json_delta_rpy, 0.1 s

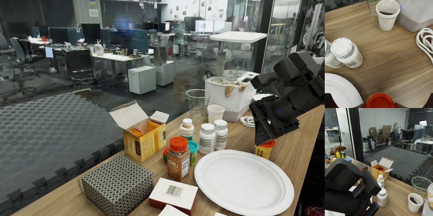R 443 -183 57, 61 -25 -75, -38 -92 0, 49. Camera 341 381 374, 59 -71 -39, -77 -63 -1

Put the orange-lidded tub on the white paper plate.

{"arm": {"position": {"x": -1.0, "y": 0.5, "z": -1.0}, "grip": 0.52}}
